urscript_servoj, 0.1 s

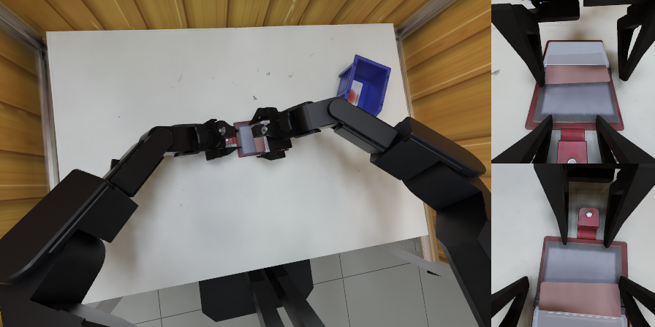R joints -51 20 73 -71 -44 47 39, 413 20 26, -8 59 -80, 99 11 -1, 96. L joints 49 -35 -79 69 35 -45 5, 421 79 15, 4 -85 -52, -100 -4 -1, 46. Camera 320 148 612, 4 -15 -99, -12 -98 14
servoj([-0.8831, 0.3577, 1.2719, -1.2392, -0.7714, 0.8262, 0.6774]) # right
rq_move(10) # right
servoj([0.8530, -0.6155, -1.3858, 1.2014, 0.6038, -0.7891, 0.0932]) # left
rq_move(137) # left

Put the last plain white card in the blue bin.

servoj([-0.8890, 0.3690, 1.2766, -1.2329, -0.7648, 0.8273, 0.6801]) # right
rq_move(8) # right
servoj([0.8505, -0.6146, -1.3923, 1.2007, 0.6139, -0.7933, 0.0726]) # left
rq_move(135) # left
